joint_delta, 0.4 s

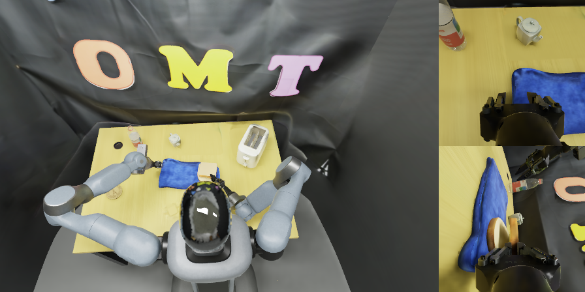R joints 15 60 -117 105 24 -27 70, 456 -15 74, 81 55 -19, 25 -3 97, 11. L joints -38 -26 91 -101 -123 32 -28, 529 284 93, 39 -15 -91, -14 -98 10, 46. Camera -174 -22 1406, 53 -4 -85, -6 -100 0

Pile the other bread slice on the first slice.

R499502500497498501502498 L500500500500500500500501
